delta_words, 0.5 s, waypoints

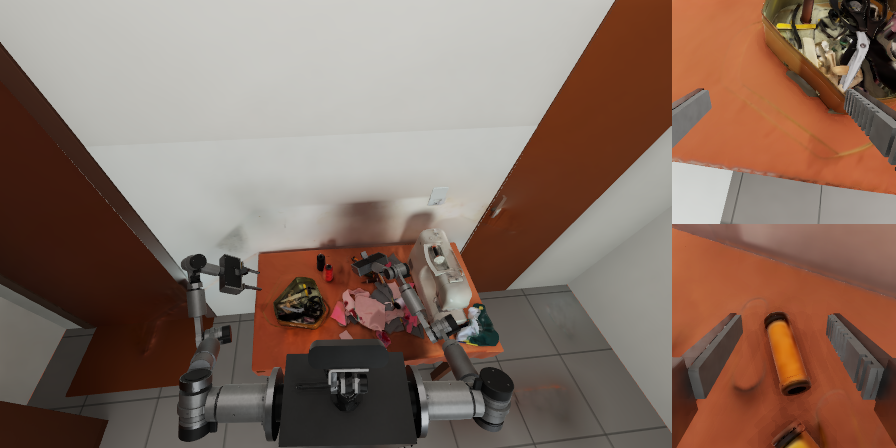R 124 1226 811, -34 64 68, 89 -1 46, 51. L -343 1122 617, 66 73 18, 27 0 -96, 79. Camera 1274, 1 76 65, 100 -1 0

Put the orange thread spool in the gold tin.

R right 1 down 33 tipaway 0 close 1 L right 0 open 1
